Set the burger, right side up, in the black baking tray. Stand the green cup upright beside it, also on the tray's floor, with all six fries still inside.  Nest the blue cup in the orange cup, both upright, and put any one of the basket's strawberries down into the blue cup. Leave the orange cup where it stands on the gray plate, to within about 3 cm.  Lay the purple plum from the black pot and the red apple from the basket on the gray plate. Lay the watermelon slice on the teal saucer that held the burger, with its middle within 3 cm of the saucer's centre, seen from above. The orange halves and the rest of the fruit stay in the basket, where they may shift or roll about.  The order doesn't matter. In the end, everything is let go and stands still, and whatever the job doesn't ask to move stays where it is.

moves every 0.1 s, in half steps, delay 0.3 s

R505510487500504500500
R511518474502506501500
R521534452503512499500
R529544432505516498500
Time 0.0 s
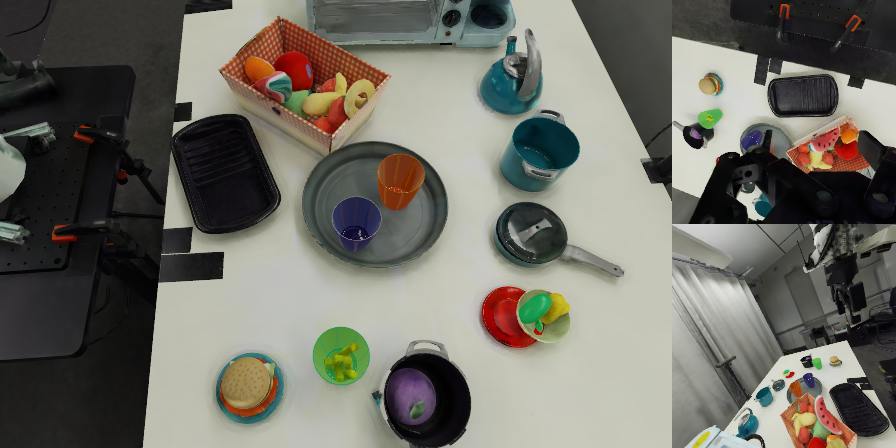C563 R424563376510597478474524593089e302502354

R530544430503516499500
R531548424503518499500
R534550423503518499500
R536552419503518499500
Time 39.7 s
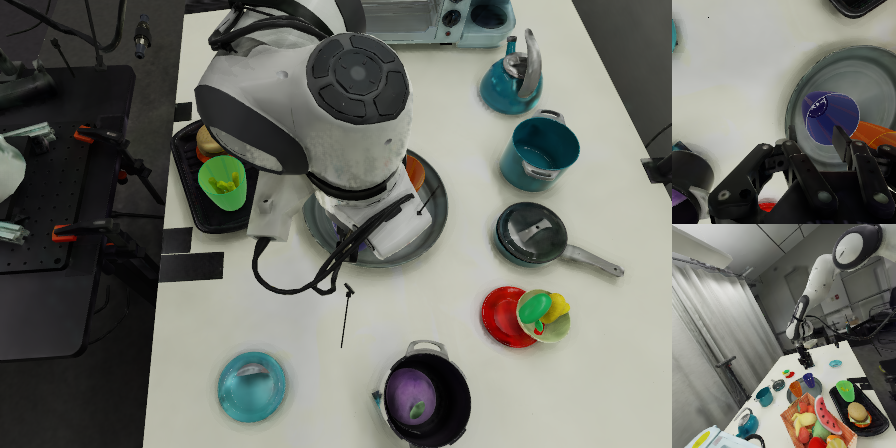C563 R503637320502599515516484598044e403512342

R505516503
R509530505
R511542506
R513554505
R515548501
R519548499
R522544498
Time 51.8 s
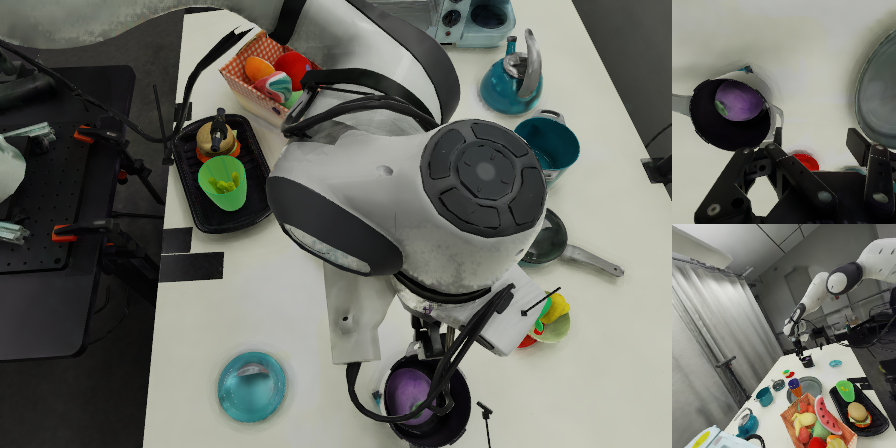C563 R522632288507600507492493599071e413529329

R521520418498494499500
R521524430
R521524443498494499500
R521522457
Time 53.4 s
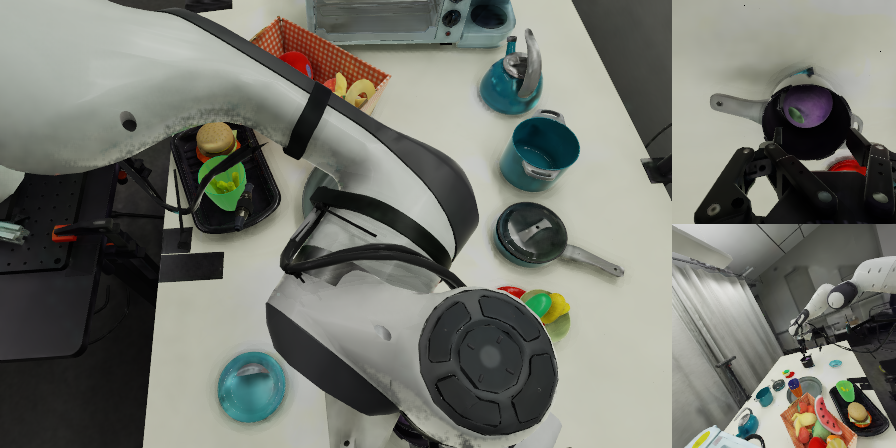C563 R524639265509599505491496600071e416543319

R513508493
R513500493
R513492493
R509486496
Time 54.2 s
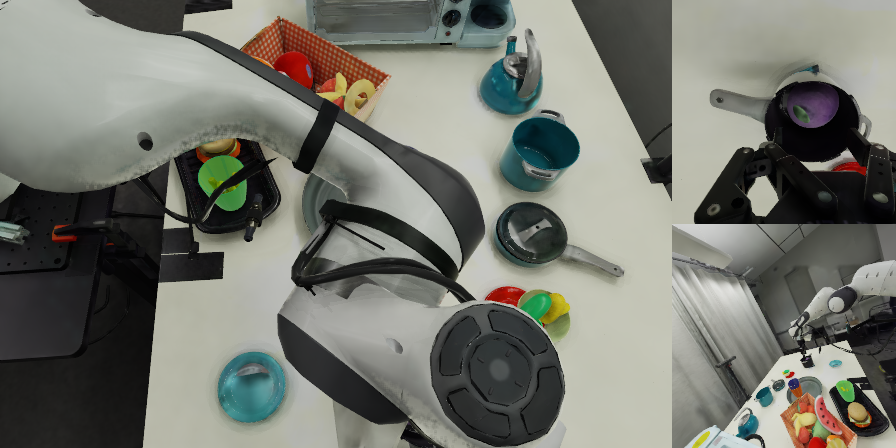C563 R525641264509599505489496599071e417548318

R496502503
R496502503
R496502503
R496502503
R496502503
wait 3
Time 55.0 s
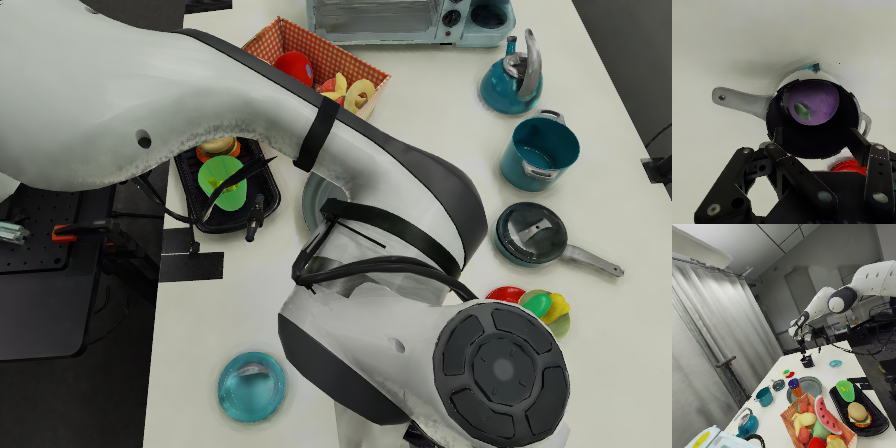C563 R525640264509599505489496599071e417548318

R502496501
R502496501
R502496501
R502496501
R504506502501514498500
R505518503503526499500
R510528503503538499500
R512538502502544501500
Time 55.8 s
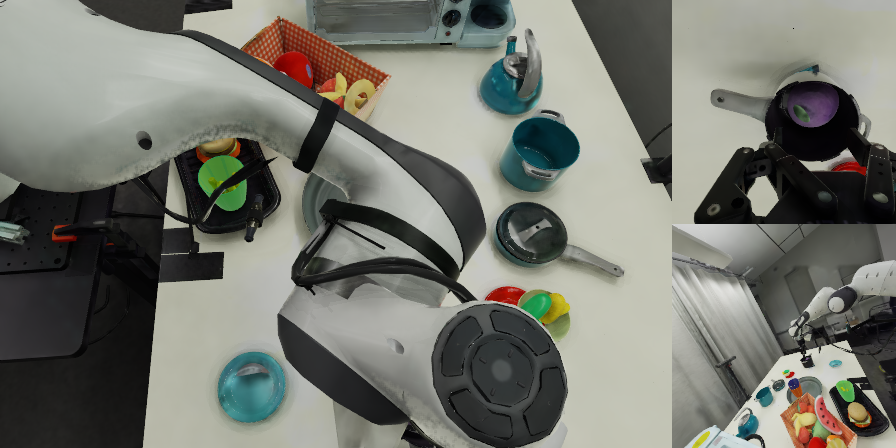C563 R525641264509599505489496599071e417548318

R517544502500542500500
R519548503500538500500
R517548502500530500500
R515546501500524500500
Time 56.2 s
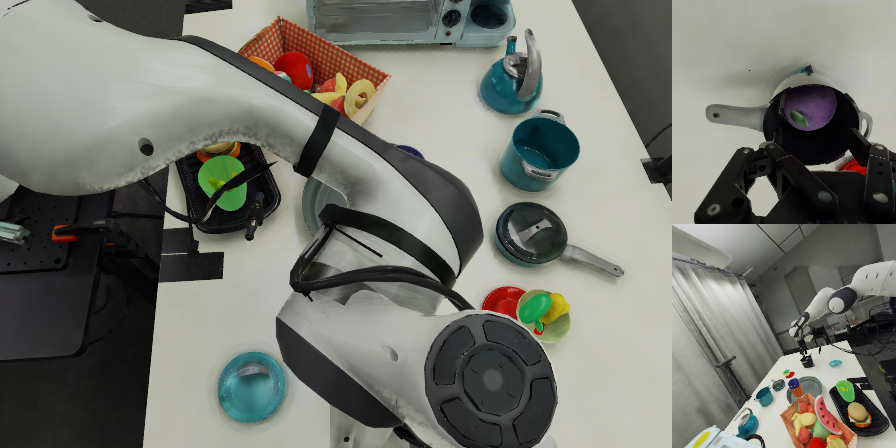C563 R525643265509599506504493600071e417548318

R514542499498516499500
R514540499497512501500
R513538500497508501500
R515536501497506501500
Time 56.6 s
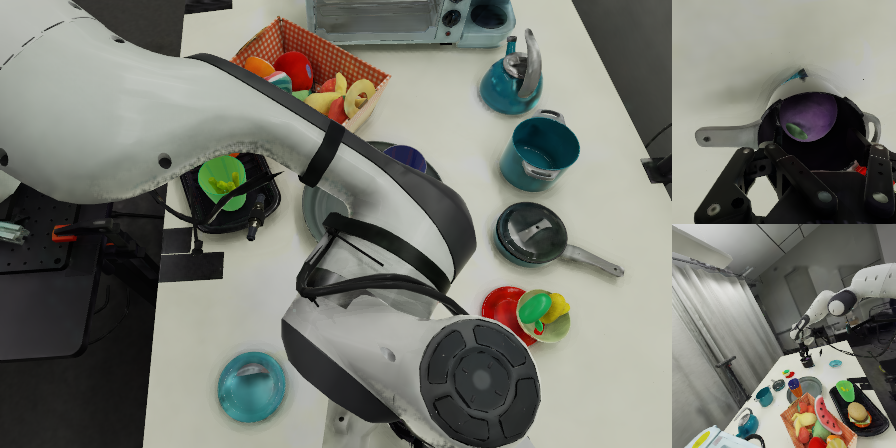C563 R524649266508599507517492598071e418551319

R516532499496506498500
R516530499496506498500
R516530499496506498500
R514530499498506499500
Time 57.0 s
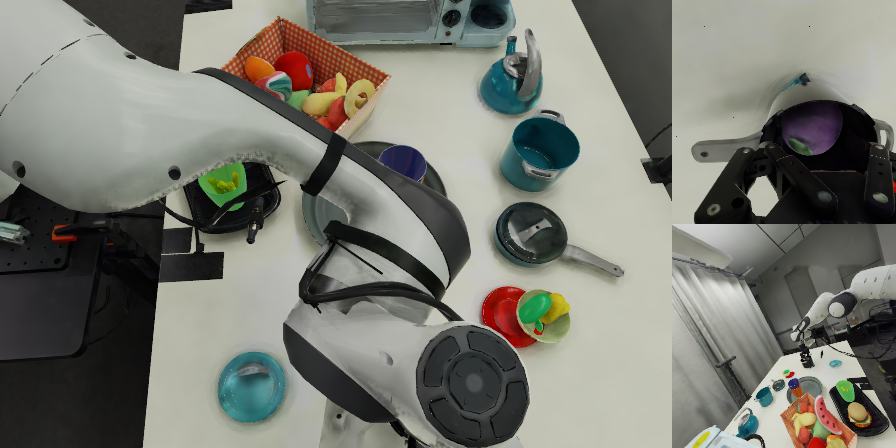C563 R523653266507599508518491598071e419553319

R516526499498506499500
R517520498496506498500
R517516498496506498500
R518514496496506498500
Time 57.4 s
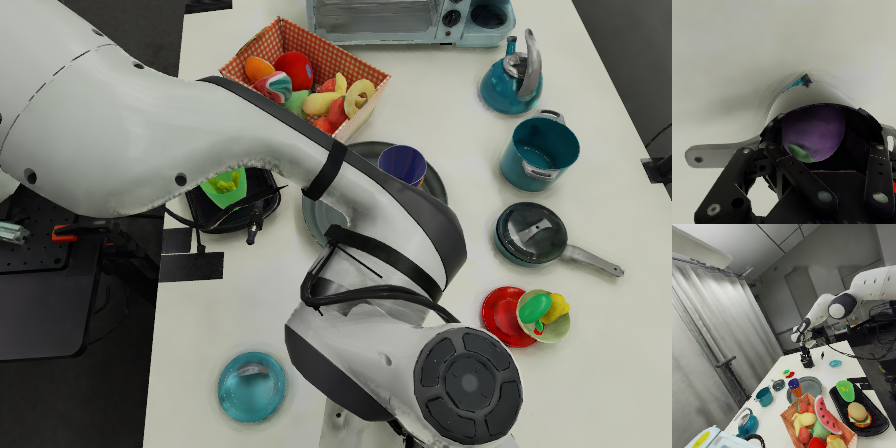C563 R523655267506599508518491598071e419554319

R518512496496506498500
R518512496496506498460
R517512498496504498460
R513510498496502498460
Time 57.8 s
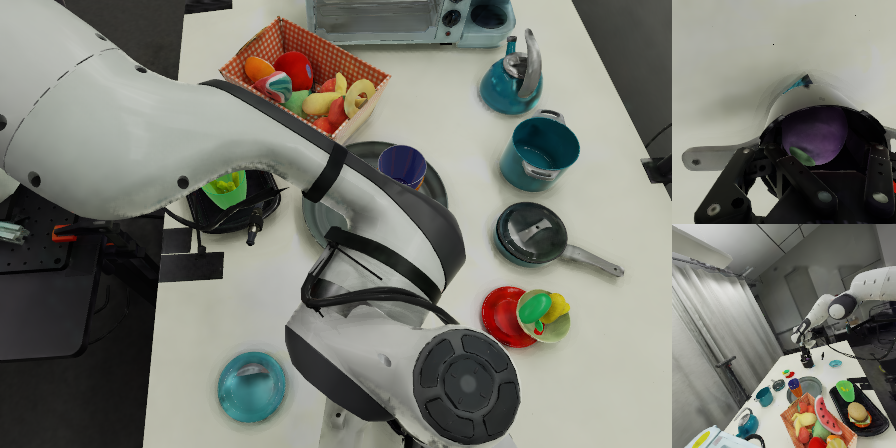C563 R523656267506600508519491598071e419555319

R505510498498502499460
R501508498500502500460
R498508499500500500460
R496506498
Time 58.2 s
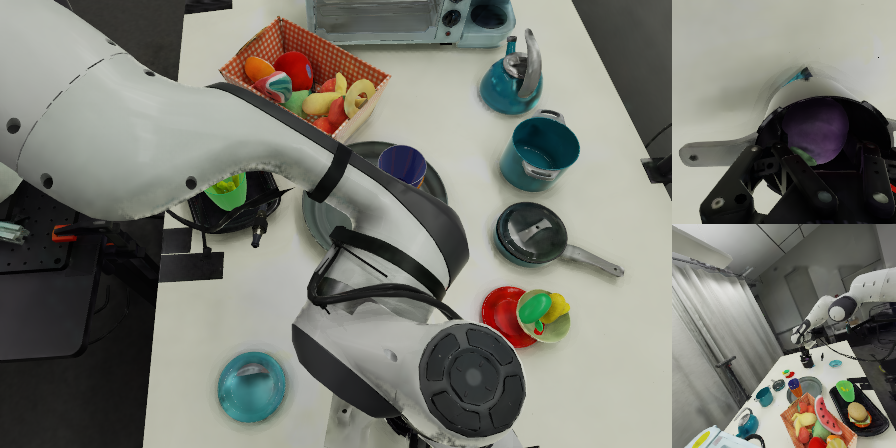C563 R525657267507600506521492598060e420556319

R496506500
R496506500
R496506500
R496486498
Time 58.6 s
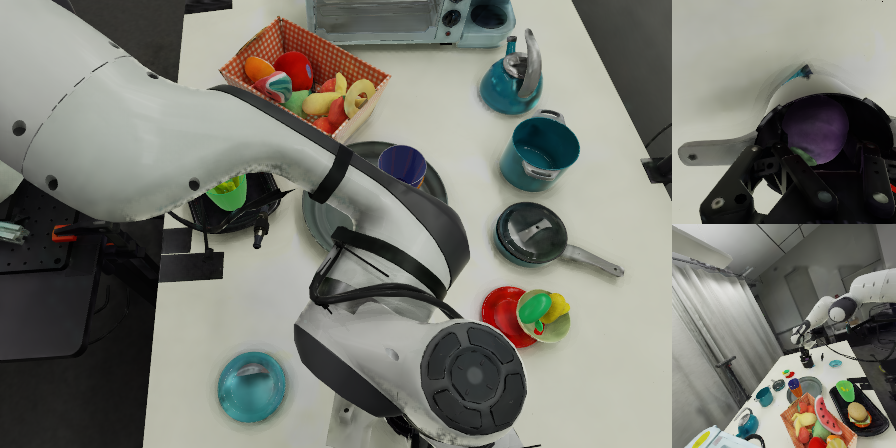C563 R526657266508600506521493597060e420557319

R497468496
R497448494
R497432492
R496406491
R492386494
R488356496503498506490
R486336497503498506490
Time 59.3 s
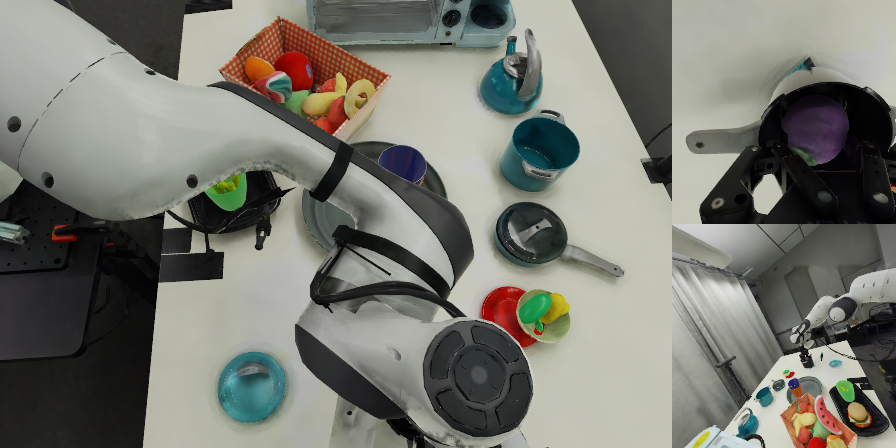C563 R527654265509599505521494598060e420557319

R477362526503486506490
R471396555503476506490
R464434576503468506490
R459472596503464508490
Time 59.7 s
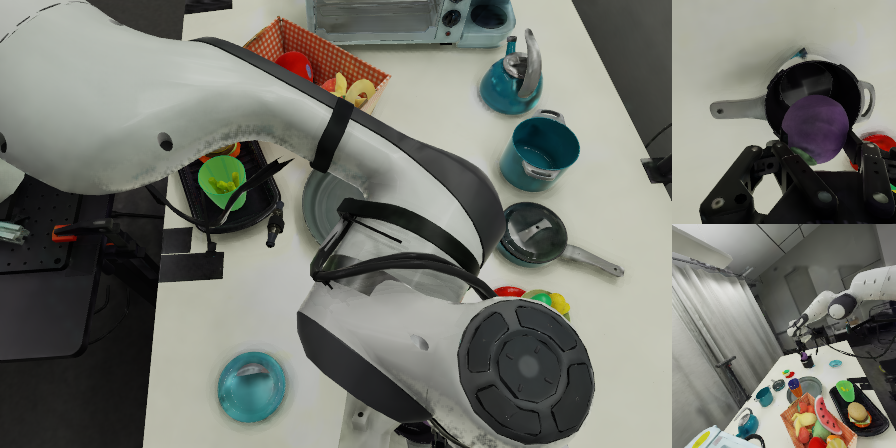C563 R530635264510599505520494598060e419552320

R454494605503460508490
R453504606502458505490
R454498582503466504490
R454498582501466503490
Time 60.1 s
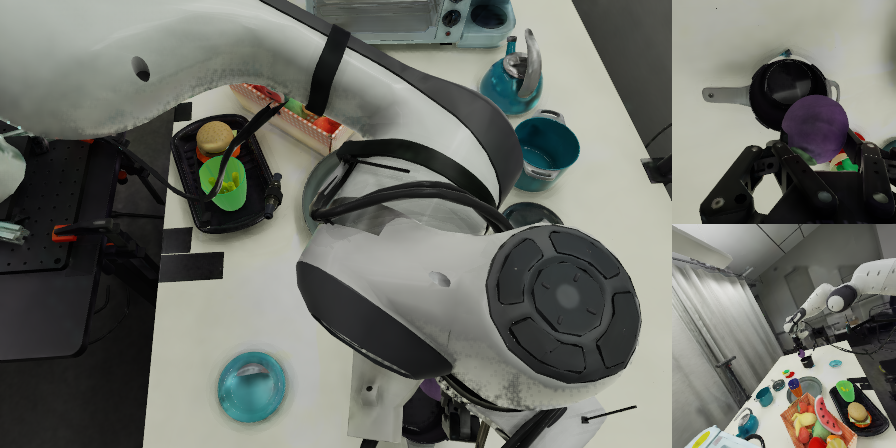C563 R529630272508599506510493599060e418544323

R454498584501464503490
R452500595501462503490
R456494579501468503490
R456496583500466500490
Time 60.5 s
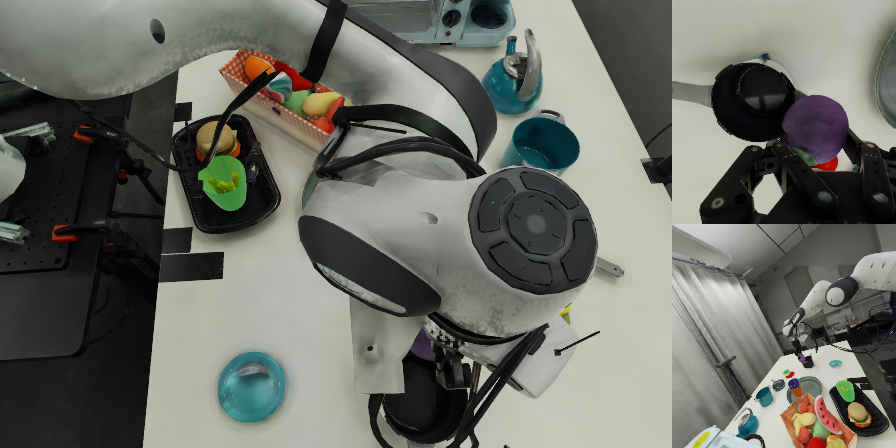C563 R528634284506600507495493600059e417538327

R457496586500464500490
R454502596500460500490
R458494580499466502490
R457496581499466502490
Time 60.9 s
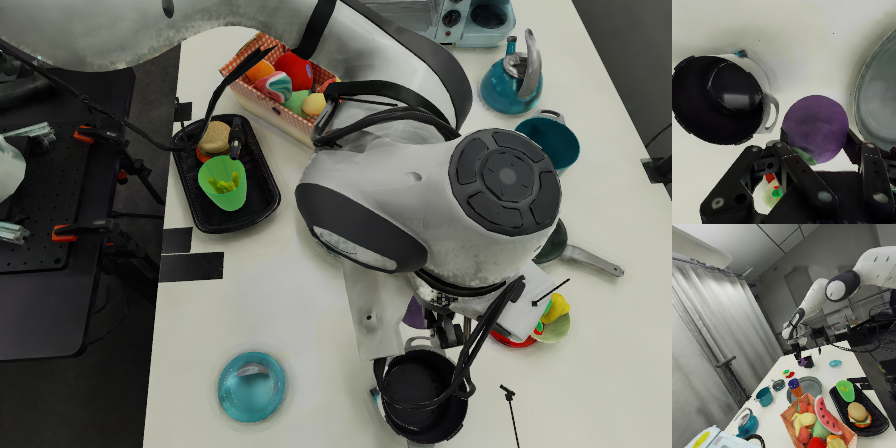C563 R526638295505600509483492598059e417534330

R458496584499464502490
R457500595500460500490
R460494576500466500490
R459496578500466500490
